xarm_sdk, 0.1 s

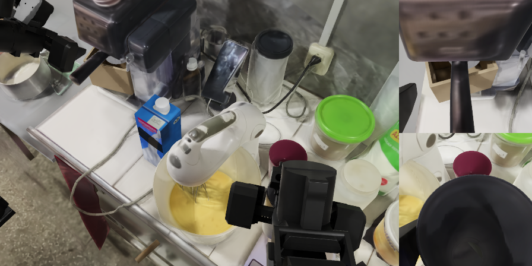R 316 -198 271, 67 25 -70, 37 -93 3, 74. L 346 365 290, 77 2 -64, 2 -100 -1, 86. Camera 47 -211 789, 46 33 -82, 59 -81 0
right.set_servo_cartesian([315.5, -197.9, 270.8, 177.5, -45.8, 23.6])
right.set_gripper_position(733)
left.set_servo_cartesian([346.0, 364.7, 290.1, -179.3, -50.0, 0.4])
left.set_gripper_position(850)

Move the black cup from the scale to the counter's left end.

right.set_servo_cartesian([275.8, -200.0, 299.2, 176.3, -45.4, 25.6])
right.set_gripper_position(571)
left.set_servo_cartesian([346.0, 364.7, 290.0, -179.3, -49.9, 0.4])
